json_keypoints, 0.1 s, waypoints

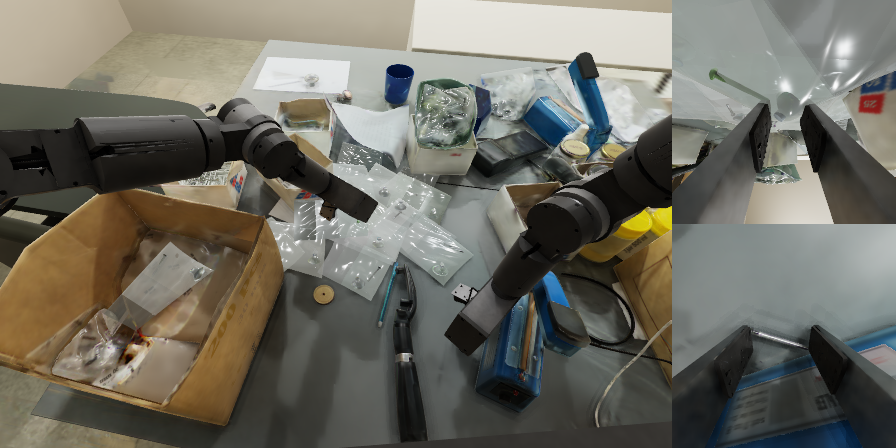R 320 -257 20, -3 -3 -100, 62 -79 1, 49. L 591 -70 65, 43 -39 -82, 67 74 0, 23. Base. Head -3 54. Camera 153 -8 585, 59 -4 -81, -7 -100 0
{"right": {"points": [324.1, -253.4, 139.7, 299.1, -230.3, 19.6, 341.6, -284.6, 20.1]}, "left": {"points": [539.5, -22.8, 162.9, 605.1, -53.7, 64.9, 575.9, -85.7, 65.0]}, "base": [0.0, 0.0, 0.000], "head": [-0.060, 0.949]}

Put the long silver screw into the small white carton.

{"right": {"points": [324.7, -252.4, 144.2, 301.8, -230.2, 24.0, 341.7, -281.4, 24.5]}, "left": {"points": [539.1, -18.6, 189.2, 597.6, -58.4, 91.7, 584.2, -73.2, 91.8]}, "head": [-0.058, 0.937]}
